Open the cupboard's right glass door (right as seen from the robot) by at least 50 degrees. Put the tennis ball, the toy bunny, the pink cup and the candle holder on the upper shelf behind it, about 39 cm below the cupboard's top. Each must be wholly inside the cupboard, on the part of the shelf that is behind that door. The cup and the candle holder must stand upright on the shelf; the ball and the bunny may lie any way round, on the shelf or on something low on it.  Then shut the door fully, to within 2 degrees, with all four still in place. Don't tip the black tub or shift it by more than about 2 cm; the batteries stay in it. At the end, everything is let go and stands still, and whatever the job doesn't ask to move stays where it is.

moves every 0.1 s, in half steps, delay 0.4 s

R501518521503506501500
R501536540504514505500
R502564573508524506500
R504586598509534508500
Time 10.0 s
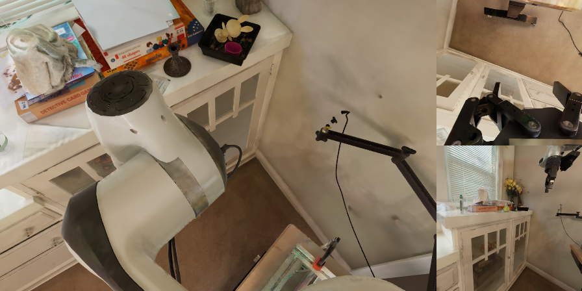C563 R468646288494600496444494418088e553571202

R507600614511540509500
R508608622513542508500
R506610625515542506500
R506608625516542505500
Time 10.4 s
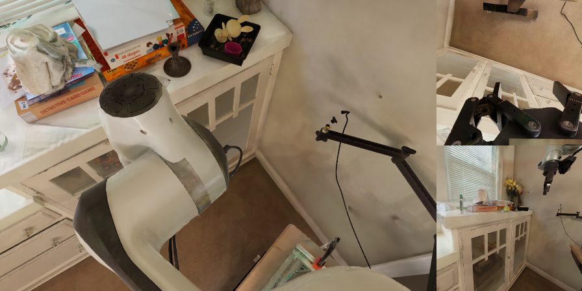C563 R467653295490600500437494422088e550570205

R504608625518542504500
R505608627518542504500
R507608626520540504500
R508610628520538504500
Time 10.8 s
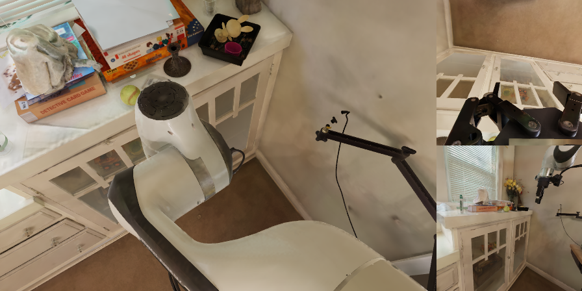C563 R468669313486598510423495437088e542567213

R508610630521534506500
R509610632521532506500
R508608637523526507500
R507608639524522509500
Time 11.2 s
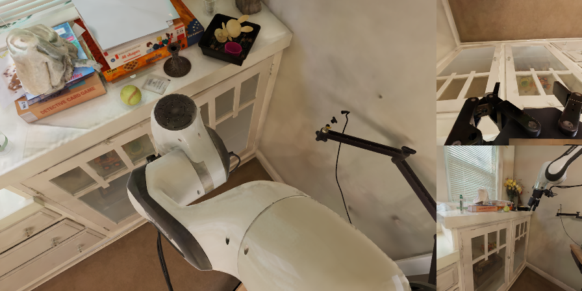C563 R468685330485596523412498453088e531567227

R507608639525516511500
R509608638525514513500
R507604633522510516500
R505598627521506518500
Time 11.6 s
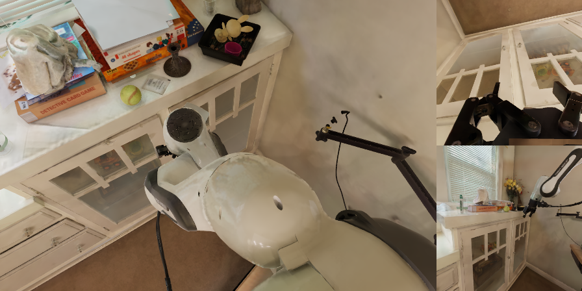C563 R470700347485592536406498465088e520572244

R503582609518502517500
R502564594516500516500
R497538565511498509500
R491516543508496506500
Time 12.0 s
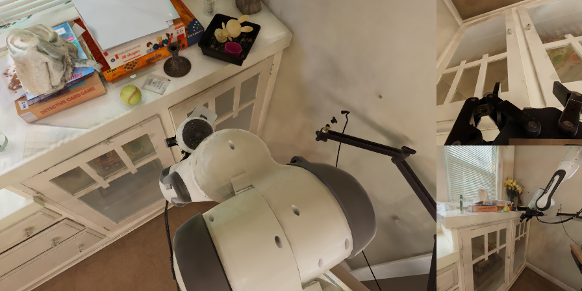C563 R472715363481586548405496470088e513582262

R488502527505496503500
R487494519504496501500
R492492515
R496496514
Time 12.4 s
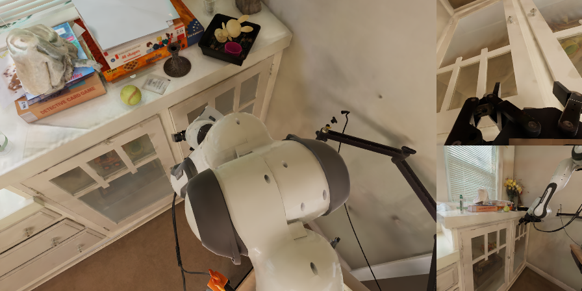C563 R474724372477582552404492472088e514591274

R499498511
R500500506
R501502504
hold
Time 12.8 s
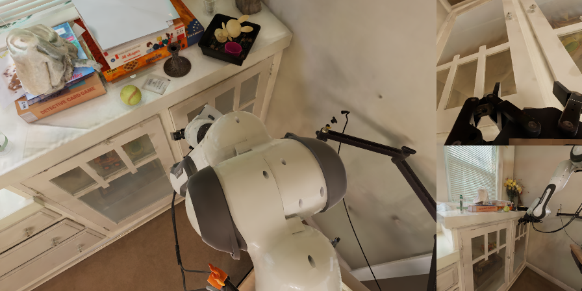C563 R472723374476581553405491471088e514593276

hold
hold
hold
hold
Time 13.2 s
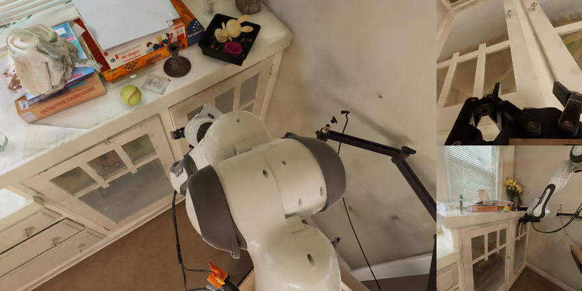C563 R472723375476581554405492470088e514593276

R487510517
R476520536
R464532556
R456542570
R455540568
R456532563
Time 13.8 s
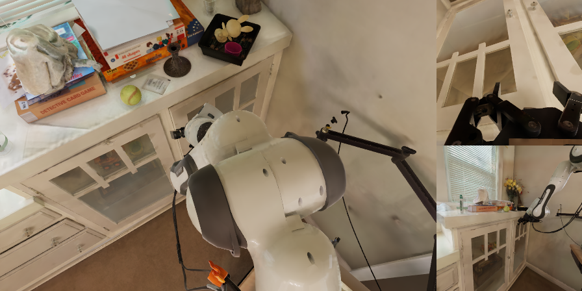C563 R471723376476581554405492470088e514595277

R462520555
R467512547
R484508535
R498506526
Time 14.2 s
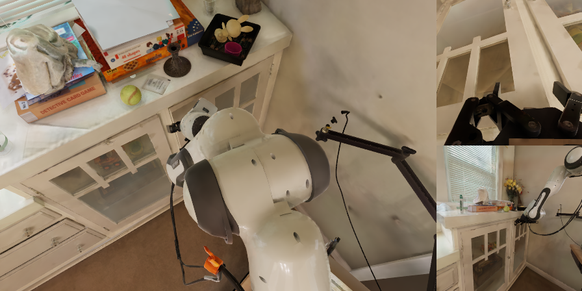C563 R466728385475580555405491469088e512601282

R511506520
R518506517
R522506516
R524504515
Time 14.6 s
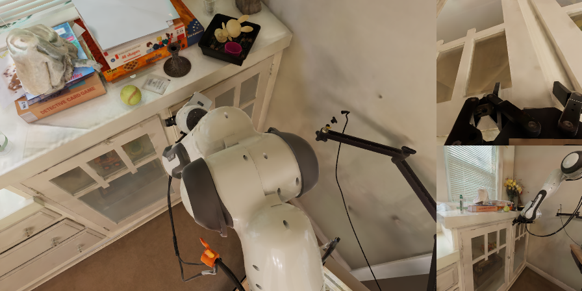C563 R463729392475580555406492468088e511605284

R524504515
R524504515
R531504504496500495500
R538502493497498492500
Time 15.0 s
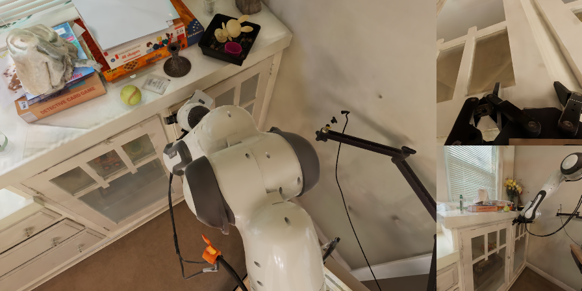C563 R464729393474580555405491469088e512606285

R549500477498494488500
R561500460499494485500
R578498438498490482500
R591496420499488479500
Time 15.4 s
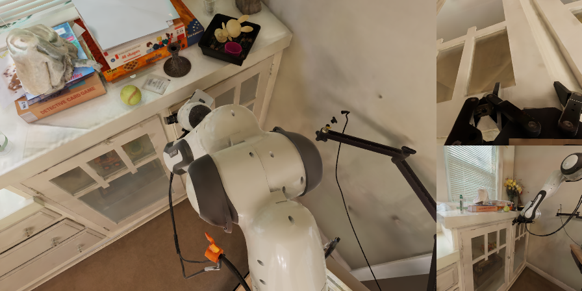C563 R464729393474580554406491467088e513606285

R604494408499488477500
R612494401498488475500
R605494410499490477500
R610492412499490477500
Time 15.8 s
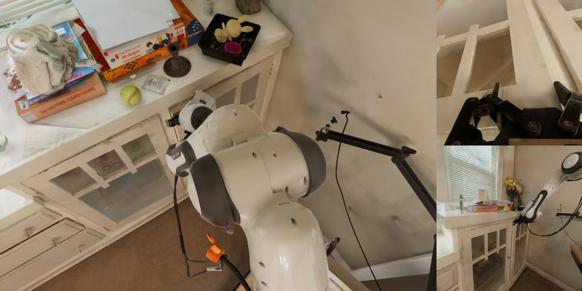C563 R467729389474580554408497461088e514603284

R610492414500490475500
R608490419501492477500
R612490420501492477500
R615488421500490475500
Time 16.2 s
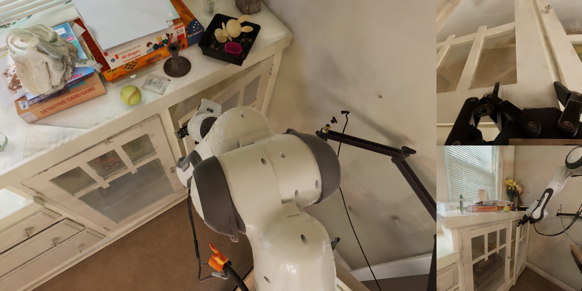C563 R476728379477582553412505454088e515597280

R612488426499490477500
R615486429499490477500
R616484431499492477500
R612484437501492477500
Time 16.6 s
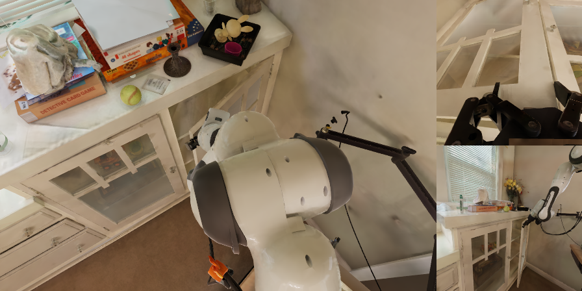C563 R487727369481583552416514447088e516592275

R614484442501492477500
R615482446501492478500
R609482453501492478500
R612482456501494478500
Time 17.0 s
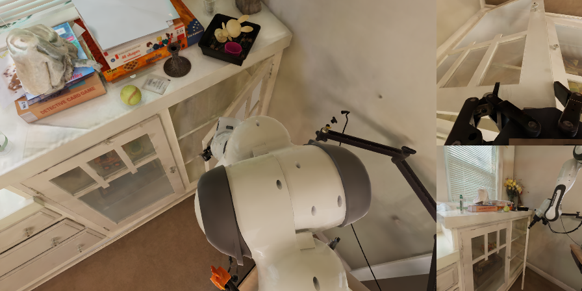C563 R499727360486585551422522441088e518587271

R613480460501494478500
R607480466502494480500
R608478470502494480500
R607478474502492480500
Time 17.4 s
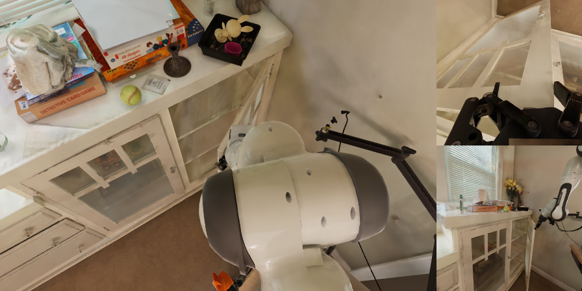C563 R513726353492586550429530436088e520584268

R598478477501494483500
R598478484501494483500
R599476487501494483500
R584478493502494487500
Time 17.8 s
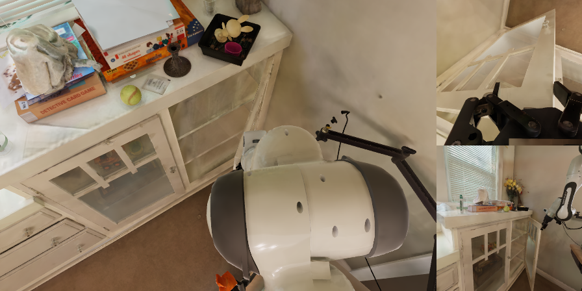C563 R527726348498588548436536432088e523582265

R585478496500496487500
R589478500499496485500
R588478504499496485500
R585478507499496485500
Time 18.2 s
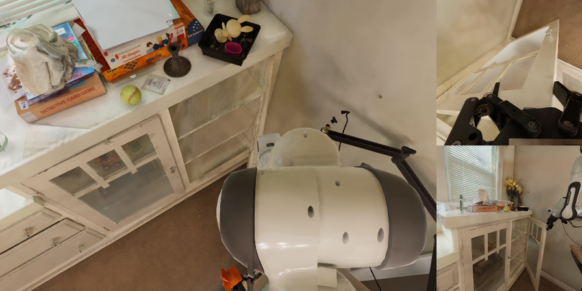C563 R541725344504588547443541429088e526581264

R571478510499496490500
R560480514499496492500
R544480506500498494500
R531478498
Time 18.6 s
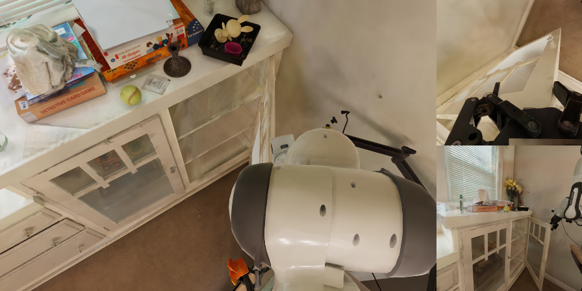C563 R554725343509588546449544426088e529580264

R515468482
R506458466
R497440459
R485430450
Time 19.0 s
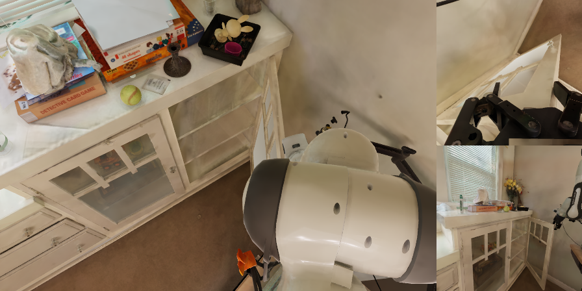C563 R562724342512589545452545424088e532580263

R476442455
R470460462498502507500
R470478468498502507500
R476488472498502507500
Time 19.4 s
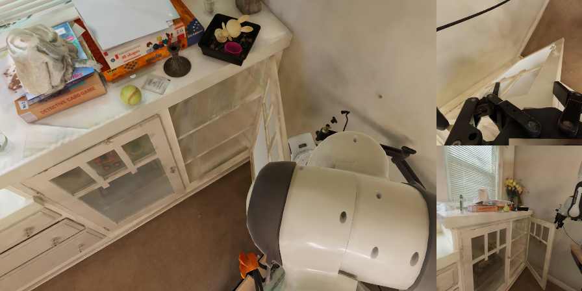C563 R567719341514588546454547425088e533578260

R479494475497504505500
R482494477497504505500
R481494481
R485494488
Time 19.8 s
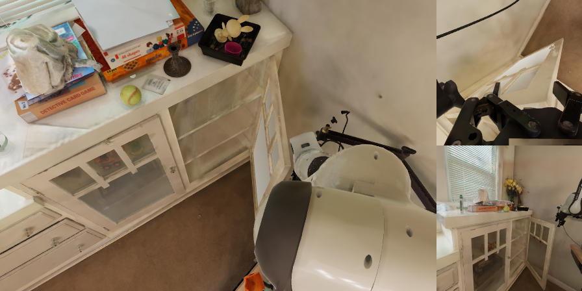C563 R566714339514587547455547424088e534574253

R494494494
R501496497
R504498501
R503500503
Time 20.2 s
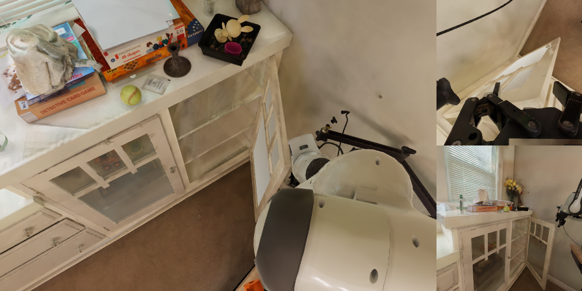C563 R563714336513588545453546424088e534573250

R501502504
R501502504
R501502504
R503502503
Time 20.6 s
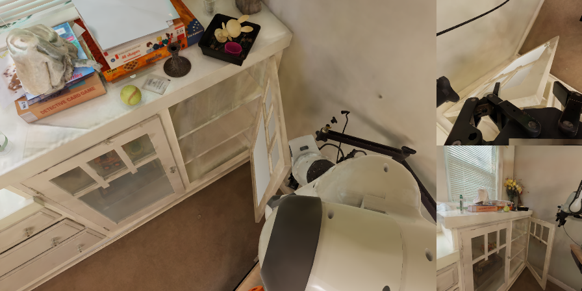C563 R563713336512588545452545425088e535572248

R503502503
R503502503
R503502503
R487488492500502506500
R470472479501504515500
R447458476502506518500
R429448471502506525500
R413442479504506524500
R404442486503506522500
R388440500505506521500
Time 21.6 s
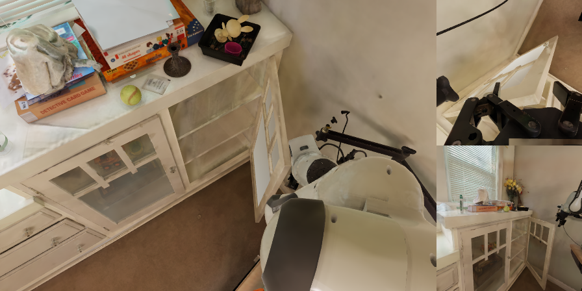C563 R561712335511589545451544425088e536571245

R377442510505508521500
R363442519503510522500
R356442524503510522500
R353442529501510523500
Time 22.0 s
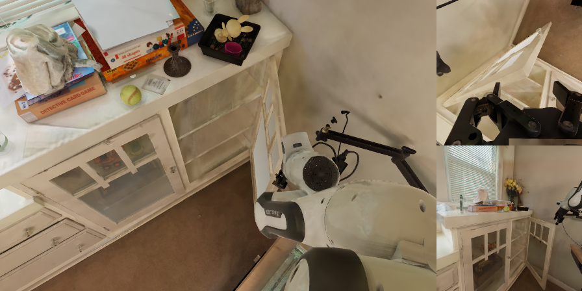C563 R547705334502589545445539426088e538568234

R352440536501510523500
R351440540499510522500
R349440541499510522500
R350442543499510522500
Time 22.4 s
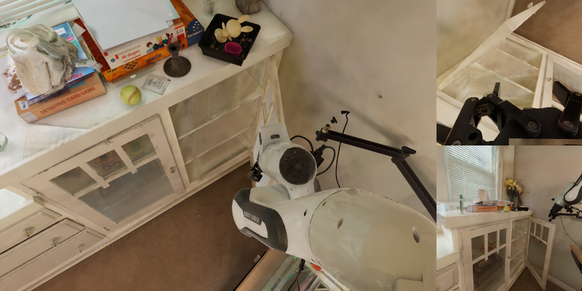C563 R526698338494588547440534428088e537567228

R350444543497510522500
R352448544494510521500
R352450548494510521500
R352452555494510521500
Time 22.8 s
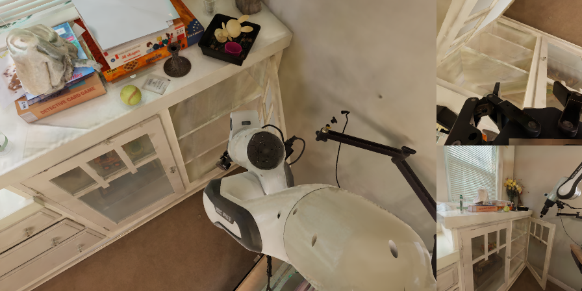C563 R503689343485587547435527429088e535567227

R352454561494512521500
R356454568496514520500
R359452575498516520500
R361448583501520521500
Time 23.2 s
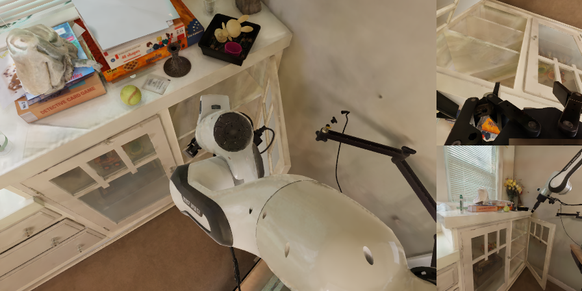C563 R480679347476585546431518430088e532567228

R366444590501522523500
R375444593504524524500
R387446595505526526500
R409456586505524521500
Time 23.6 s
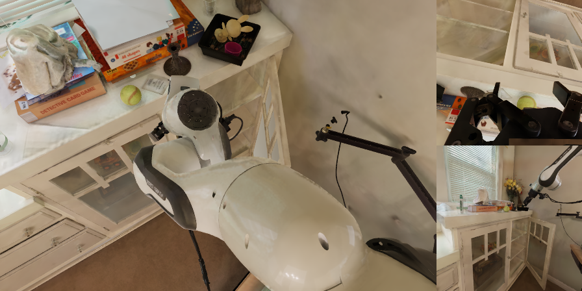C563 R459670355469582547426510434088e526568234

R426466576506522517500
R453484556506516511500
R474496543506510506500
R489502531505506503500
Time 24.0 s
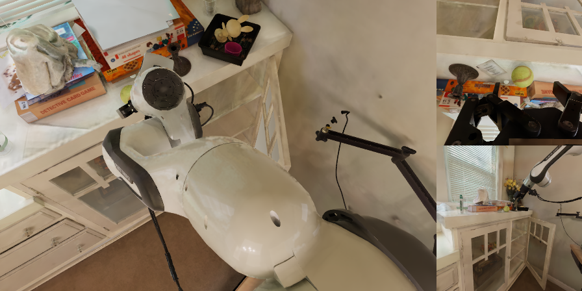C563 R442660365464577552419502441088e519570239

R496504525505506503500
R497504522505506503500
R496504520505506503500
R498504518
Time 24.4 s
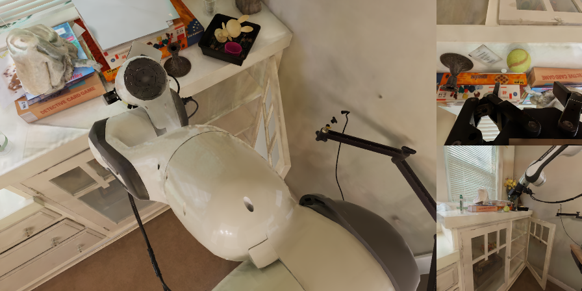C563 R436657369463576554417499445088e515572243

R498504511
R498502507
hold
hold
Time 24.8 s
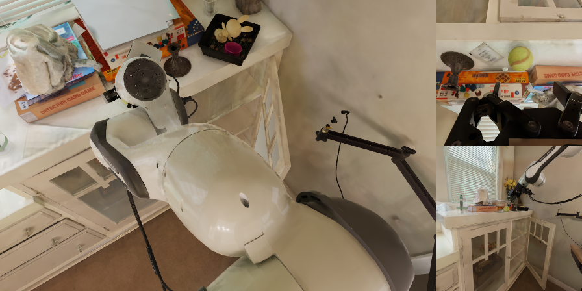C563 R436657371464574556415499447088e515572244

hold
hold
hold
hold
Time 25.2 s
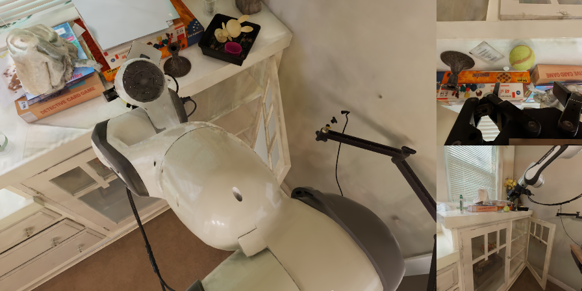C563 R436658372464574557415500447088e513573245

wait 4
R497522503
R492544507
R487568513500498500500
R483586518
R479588524
R479582530
R476566536
R476552540
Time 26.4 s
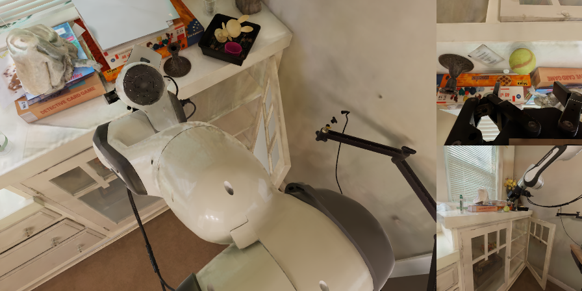C563 R435664373464574557415500447088e511575248

R476540540
R475536538
R481524530
R486514522
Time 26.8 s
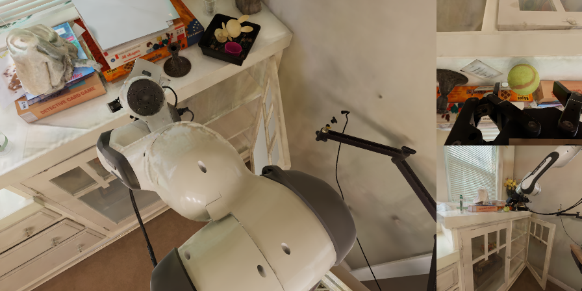C563 R432676376465574557415500447088e507579254

R491506516500496500460
R493502511500496500460
R494502508500498500460
R496504506500498500460
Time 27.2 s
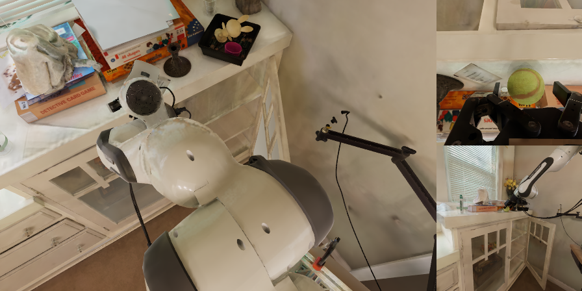C563 R430680379465574557415500447088e504582258

R495506504500498500460
R497506503500498500460
R499480496500498500460
R503454490500500500460
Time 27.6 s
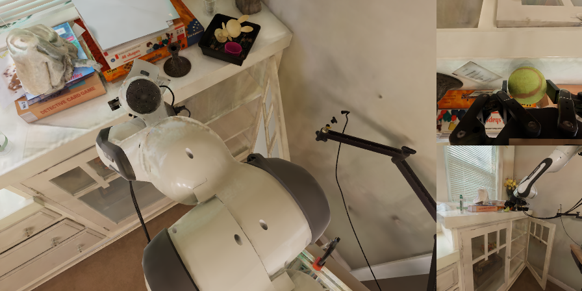C563 R430679380464574557415500447062e504583259

R505436484
R509424476
R511438475
R513456475
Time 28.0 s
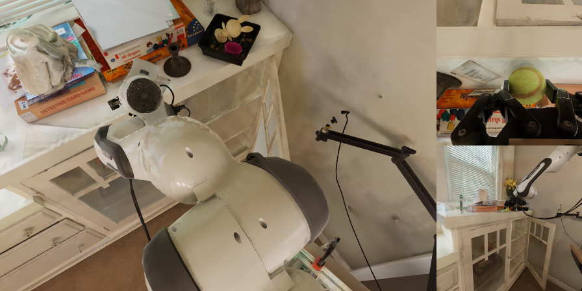C563 R429678381463573557416500446062e504582258

R514476478
R516490480
R514494480
R514494480
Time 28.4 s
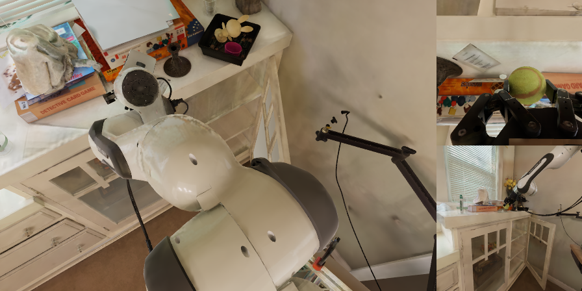C563 R428670381463573558416500446062e505581256

R513492481
R511492482
R508494487
R504498492
